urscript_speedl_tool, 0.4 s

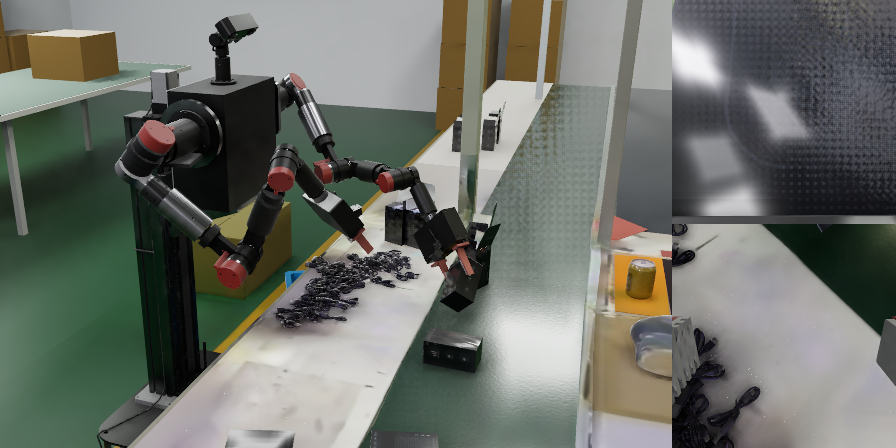R 54 638 1628, 54 79 29, 47 0 -88, 69. L 309 766 1720, 38 72 -59, -43 70 57, 68. Camera 856, 0 34 94, 100 0 0

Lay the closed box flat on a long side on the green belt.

speedl(in_tool([0.000, 0.000, 0.000, 0.00, 0.00, 0.00]), a=5) # right
rq_move(1) # right
speedl(in_tool([-0.011, 0.016, 0.026, 0.00, -0.06, -1.24]), a=5) # left
rq_move(18) # left
